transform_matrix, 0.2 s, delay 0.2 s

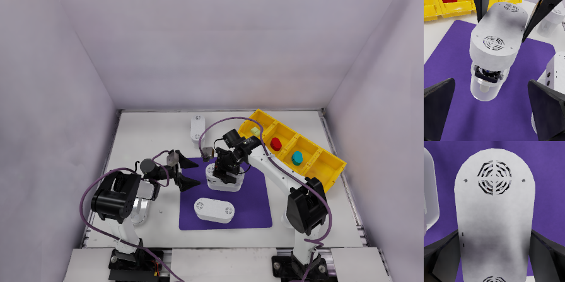R 325 -24 123, 2 48 -88, 100 -8 -2, 70. L 320 97 123, 19 -98 2, -96 -18 20, 86. Camera -83 6 989, 55 3 -84, 4 -100 -1
right matrix: 0.078 0.997 0.022 0.325 0.872 -0.079 0.483 -0.024 0.483 -0.018 -0.875 0.123; gripper: 0.070
left matrix: 0.196 -0.962 0.191 0.320 0.055 -0.184 -0.981 0.097 0.979 0.203 0.017 0.123; gripper: 0.086

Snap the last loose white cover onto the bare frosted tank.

right matrix: 0.068 0.998 0.018 0.324 0.868 -0.068 0.492 -0.023 0.492 -0.018 -0.870 0.119; gripper: 0.030
left matrix: 0.197 -0.962 0.191 0.320 0.055 -0.184 -0.981 0.097 0.979 0.203 0.017 0.123; gripper: 0.087
